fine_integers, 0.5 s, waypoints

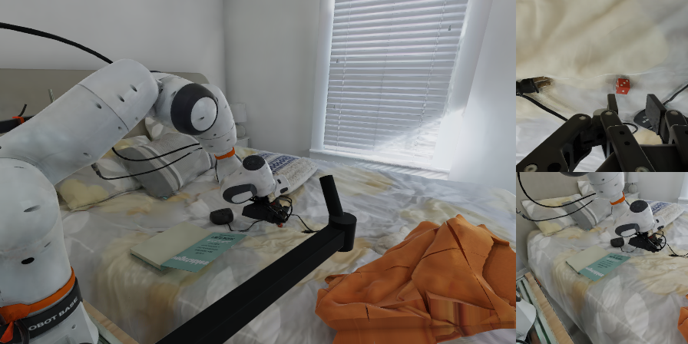R 763 -50 48, 55 5 -83, -10 100 0, 34. Camera -113 -538 585, 79 52 -32, 55 -84 0
76256,-5012,4850,-1226,25514,372,3418

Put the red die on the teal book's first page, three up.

80921,-4060,-734,1156,24925,-385,3352
